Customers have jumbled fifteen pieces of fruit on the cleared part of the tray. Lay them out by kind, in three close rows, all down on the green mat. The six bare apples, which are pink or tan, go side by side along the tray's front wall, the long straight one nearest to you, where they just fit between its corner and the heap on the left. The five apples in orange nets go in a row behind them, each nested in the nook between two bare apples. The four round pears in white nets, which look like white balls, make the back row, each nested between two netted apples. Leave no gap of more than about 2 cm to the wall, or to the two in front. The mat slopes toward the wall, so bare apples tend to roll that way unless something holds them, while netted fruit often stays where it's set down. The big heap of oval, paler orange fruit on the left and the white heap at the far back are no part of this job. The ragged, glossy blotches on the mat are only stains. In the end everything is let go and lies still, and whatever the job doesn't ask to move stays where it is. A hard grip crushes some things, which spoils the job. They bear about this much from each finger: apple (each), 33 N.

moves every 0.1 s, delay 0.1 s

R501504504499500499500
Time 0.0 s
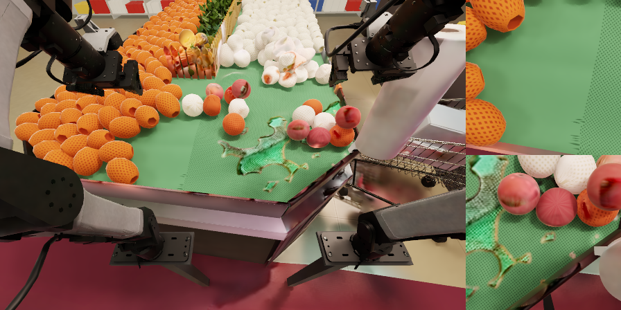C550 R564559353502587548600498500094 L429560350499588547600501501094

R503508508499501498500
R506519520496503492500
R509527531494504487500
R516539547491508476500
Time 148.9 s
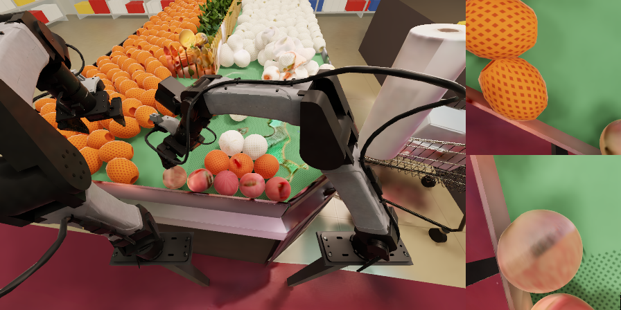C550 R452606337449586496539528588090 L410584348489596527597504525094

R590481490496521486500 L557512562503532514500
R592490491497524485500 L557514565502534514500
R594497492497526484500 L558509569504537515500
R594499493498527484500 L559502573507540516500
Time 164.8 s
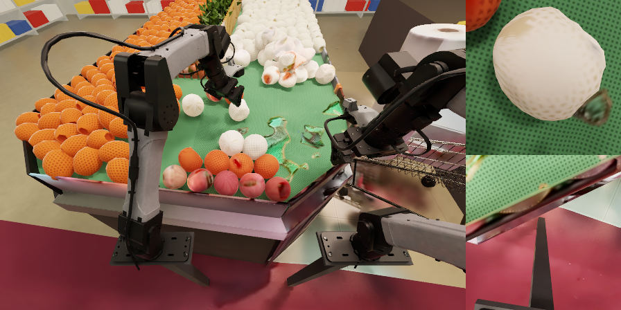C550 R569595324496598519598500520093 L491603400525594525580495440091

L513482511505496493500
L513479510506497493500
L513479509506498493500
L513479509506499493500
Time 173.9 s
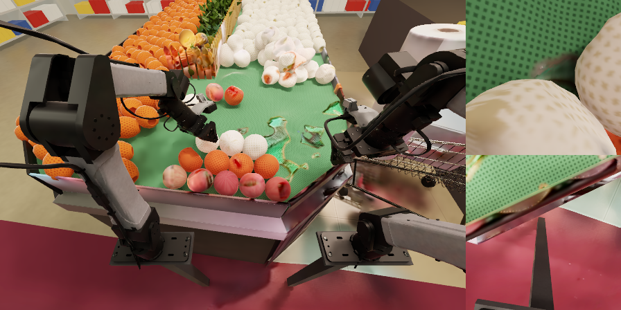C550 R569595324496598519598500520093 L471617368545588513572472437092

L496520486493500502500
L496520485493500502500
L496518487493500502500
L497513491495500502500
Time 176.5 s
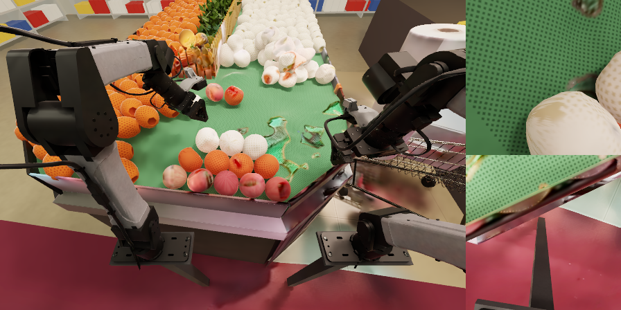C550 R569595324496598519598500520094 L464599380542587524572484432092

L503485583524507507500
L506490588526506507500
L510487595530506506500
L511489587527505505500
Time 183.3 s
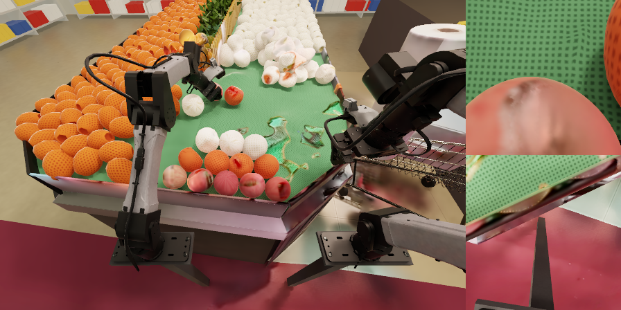C550 R569595324496598519598500520094 L472614437537577553563521426084

L479386447505500502500
L472404432500500504500
L463440417491500507500
L455469411485500509500
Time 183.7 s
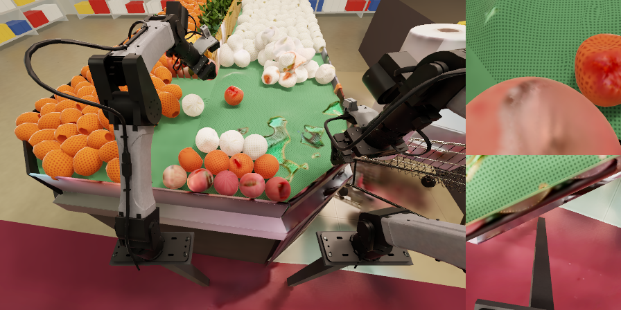C550 R569595324496598519598500520094 L469583424536573557563526427084

L452493407480500511500
L452501405479500512500
L453506404478501513500
L454508404477501513500
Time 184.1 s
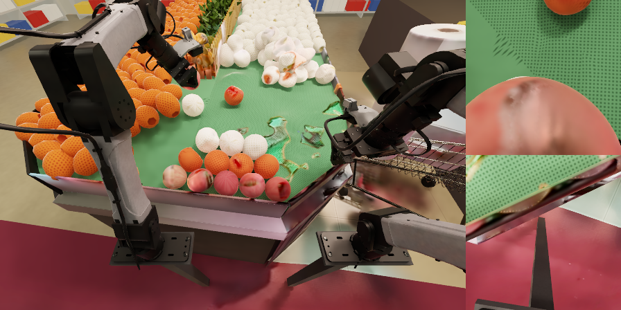C550 R569595324496598519598500520094 L455581399528586543563518424084

L455513404476501513500
L455519403475501512500
L456525403474502512500
L456527404473502512500
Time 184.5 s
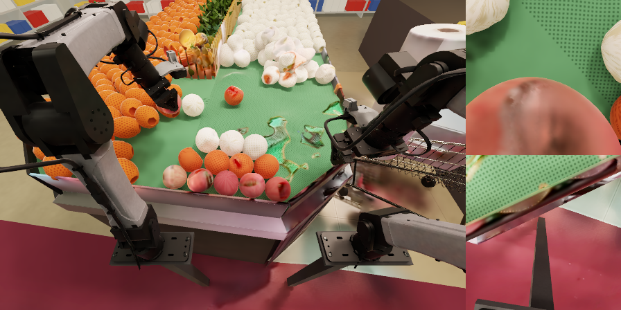C550 R569595324496598519598500520094 L442588374517596523563507423084

L459531408474503510500
L462533412475503509500
L470533425478504506500
L477531439481504505500
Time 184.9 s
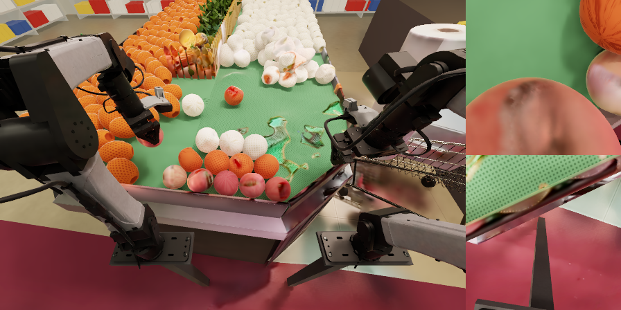C550 R569595324496598519598500520094 L429602350508600499564494424084

L487521460486505503500
L492513475490504502500
L496503486495503501500
L497500487495502500500
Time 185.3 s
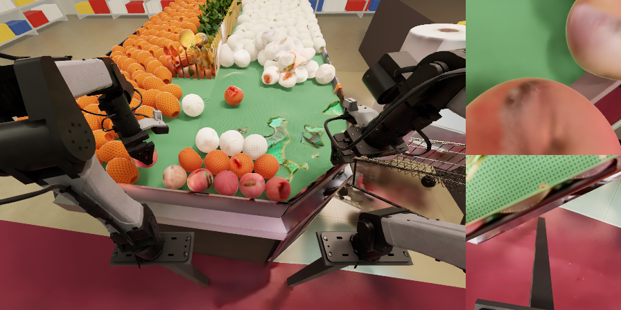C550 R569595324496598519598500520094 L425611341505599487563487424084

L499498485494502499500
L499497484494502499500
L500497484494502499500
L500497484494502499500
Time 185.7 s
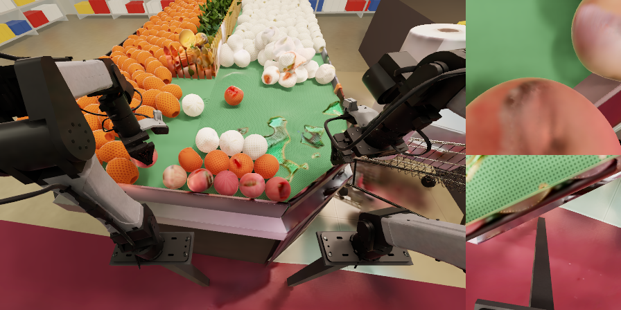C550 R569595324496598519598500520094 L424611341504599487563488423084

L501497484494501499500
L501497485494501498500
L502497487494501498500
L502497490496500499500
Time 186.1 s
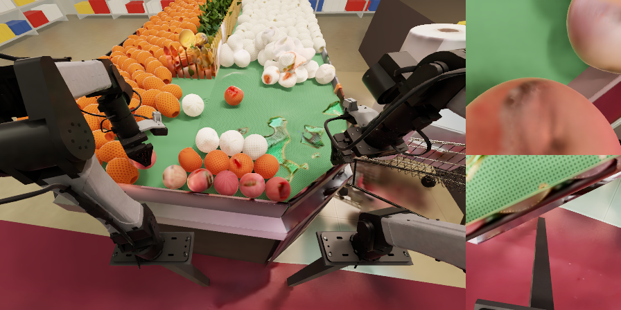C550 R569595324496598519598500520094 L424611339504599485562485423084

L502498494
L501499498
L501499500
hold
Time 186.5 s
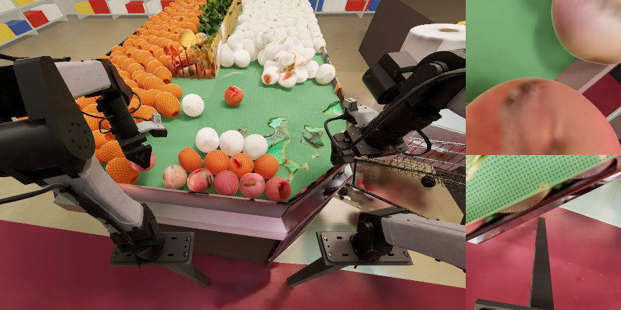C550 R569595324496598519598500520094 L424611337505598482562482423084

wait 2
L499508500498500499500
L498516499495500499500
L497530499493500498500
L496541499492500498500
L496543503496500499500
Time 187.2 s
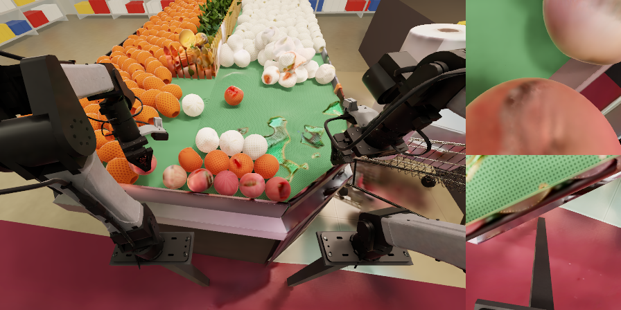C550 R569595324496598519598500520094 L425615335507597475561476425084

L495539508
L495532511504500501500
L495528512504500501500
L495524511504500501500
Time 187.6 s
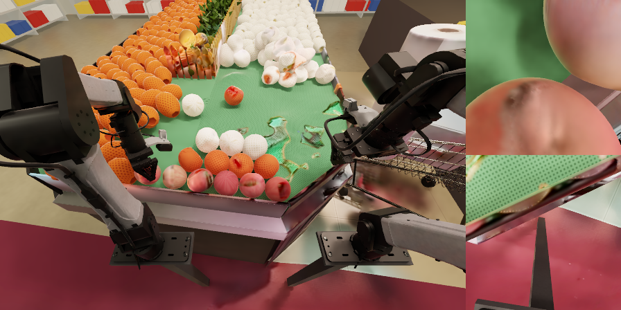C550 R569595324496598519598500520094 L425624334508595471561472426084

L495521509503500500500
L496519506
L497516506
L497514505
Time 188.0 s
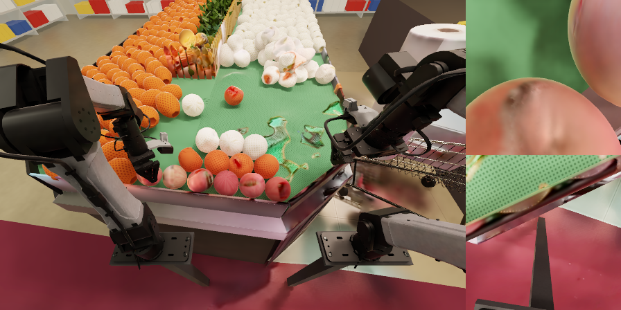C550 R569595324496598519598500520094 L424629335508596473562474426084

L498512505
L498511505501501500514
L498510504501501500510
L498509504501501500507
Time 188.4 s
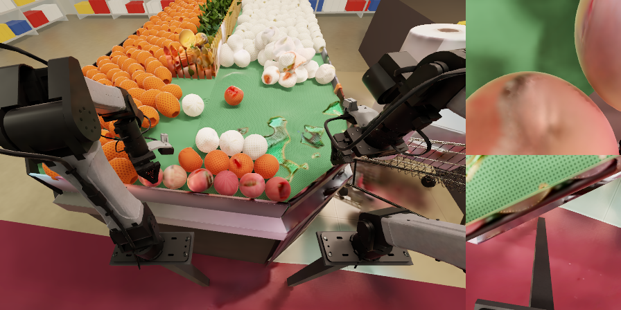C550 R569595324496598519598500520094 L424630335508596473562474426090

L498509504
L498509505
L498508504
L498505503
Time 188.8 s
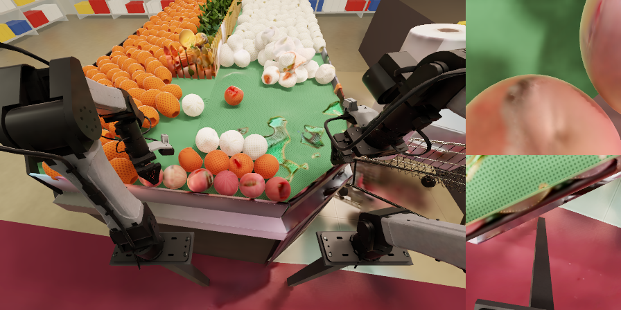C550 R569595324496598519598500520094 L424631335508596473562474425093

L498502502
hold
hold
hold
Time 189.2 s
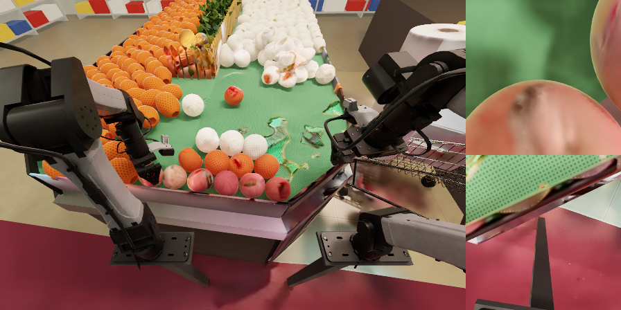C550 R569595324496598519598500520094 L423632336508596474561475425093

hold
L499493502
L499486504501500500500
L497469508
L496452512502499500500
L508439526506497498500
L523434534507495496500
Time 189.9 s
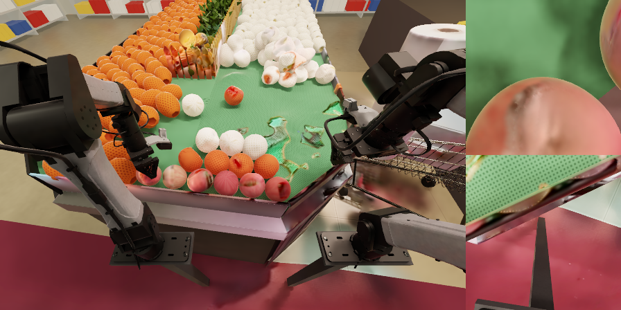C550 R569595324496598519598500520094 L422626341507597477562478424093

L542438544510492493500
L559446551512490488500
L568459554513487484500
L569469557513485482500
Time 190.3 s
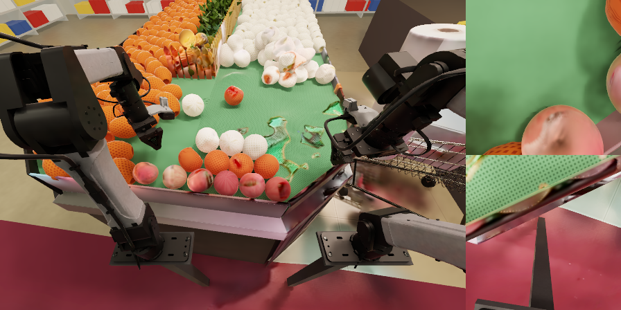C550 R569595324496598519598500520094 L429609359508599494564490424093

L570474561515483482500
L571474568519483482500
L572474575523482481500
L572474581525482481500
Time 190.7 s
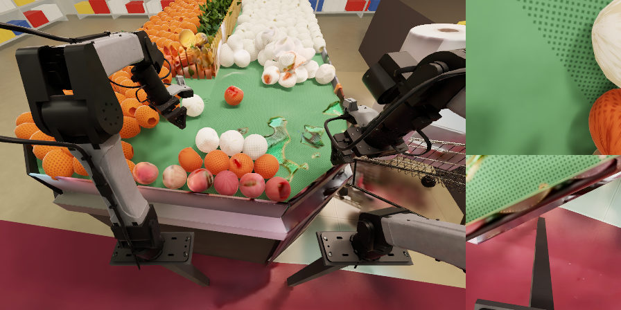C550 R569595324496598519598500520094 L447604376518598508571492430093

L572475584526483481500
L573475588526484481500
L573476587525486482500
L572475586524487483500
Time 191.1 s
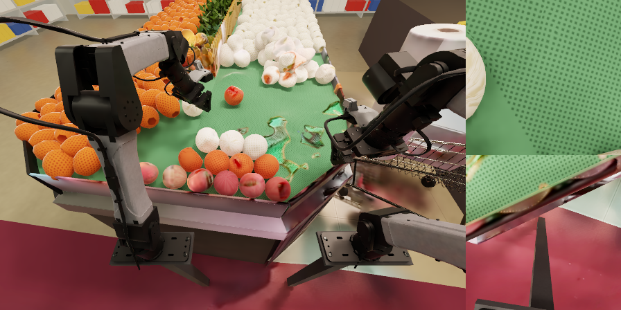C550 R569595324496598519598500520094 L466603397526592530580497440093

L562478576521489486500
L552480566519490488500
L537482549515492491500
L527484537512493493500
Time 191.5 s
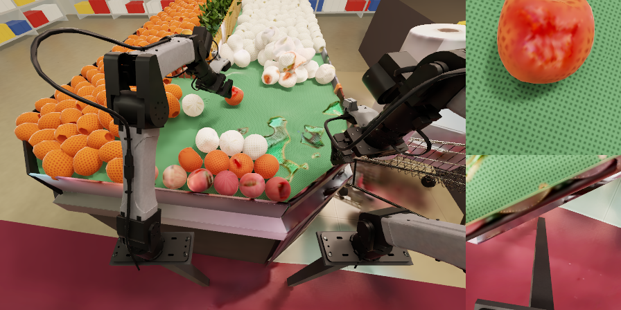C550 R569595324496598519598500520094 L483604416531584544584497446093

L518482525510495494500
L515479519510497495500
L514478515509498495500
L514479514509499495500
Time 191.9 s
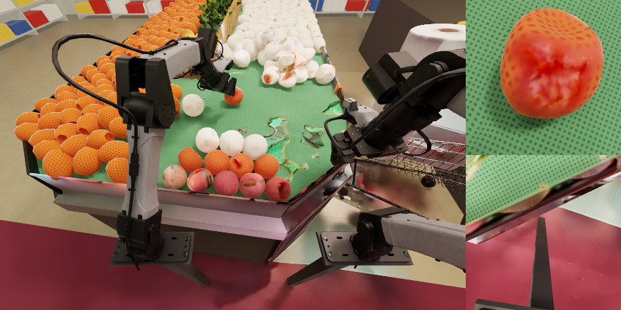C550 R569595324496598519598500520094 L485605421530583547586497450093

L514479514509499495500
L514479513509499496500
L513481511508500496500
L509485508506500497500
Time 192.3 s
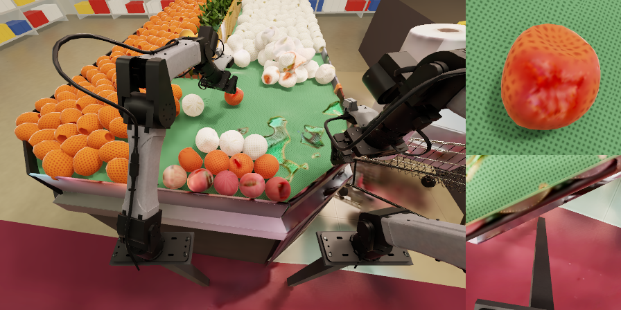C550 R569595324496598519598500520094 L486603423531580550587497450093

L504490505503500498500
L500495503
L499498501
L498503499
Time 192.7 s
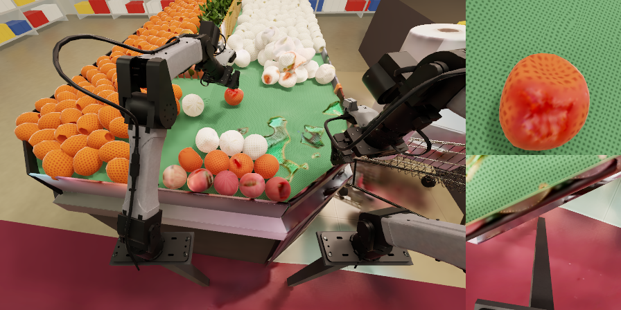C550 R569595324496598519598500520094 L488599425533577555587498450093

L498505498
L498505499
L498504499
L498504499
L498504498
L499504498
L499503498
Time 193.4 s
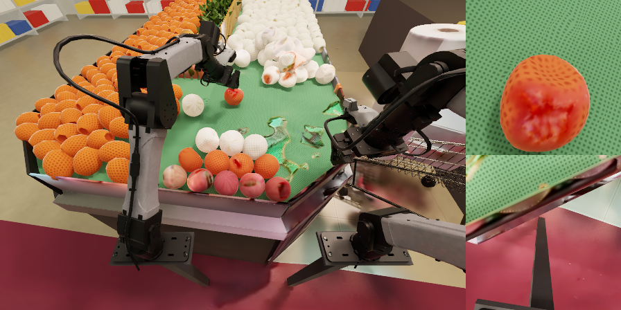C550 R569595324496598519598500520094 L488599425533577554587498450093

L500503498
L499503498
L499503498
L500502498
L500502498
L500501498
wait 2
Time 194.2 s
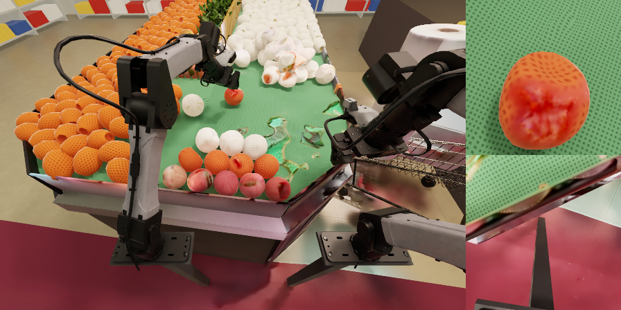C550 R569595324496598519598500520094 L488600425533578554587498450093

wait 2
L504508503
L508515506
L511527512
L515533517
L517531521504500499500
